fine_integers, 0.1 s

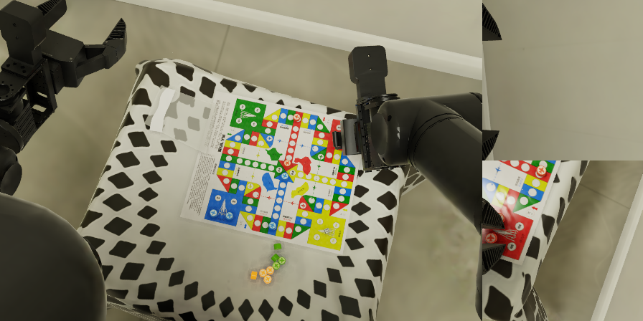R 533 -212 23, 32 12 -94, 35 -94 0, 16. L 578 218 184, 95 -14 -27, -15 -99 0, 94. Camera 95 -131 967, 35 9 -93, 25 -97 0
53280,-21246,2274,-29829,-5430,-5332,1637,57840,21830,18381,24269,-1745,18403,9440

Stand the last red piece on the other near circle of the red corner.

53250,-21386,3234,-29858,-5387,-5340,2542,57840,21830,18381,24269,-1745,18403,9440
